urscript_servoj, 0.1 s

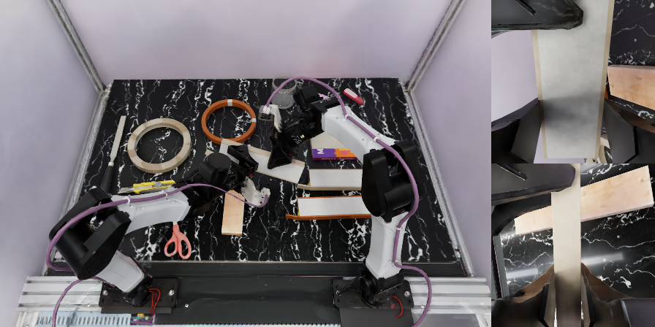R joints 21 114 92 -52 -51 -39, 334 -46 130, -12 79 -60, 90 -17 -40, 22. L joints -45 87 40 22 -1 83, 341 32 137, 67 -61 -43, -39 21 -90, 65. Camera -174 7 949, 52 2 -85, 1 -100 -2
servoj([0.3697, 1.9924, 1.6077, -0.9111, -0.8894, -0.6866]) # right
rq_move(190) # right
servoj([-0.7788, 1.5235, 0.6951, 0.3788, -0.0249, 1.4482]) # left
rq_move(65) # left

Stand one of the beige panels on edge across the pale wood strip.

servoj([0.3707, 1.9993, 1.6157, -0.9210, -0.8918, -0.7003]) # right
rq_move(255) # right
servoj([-0.7769, 1.5242, 0.6989, 0.3700, -0.0206, 1.4435]) # left
rq_move(1) # left
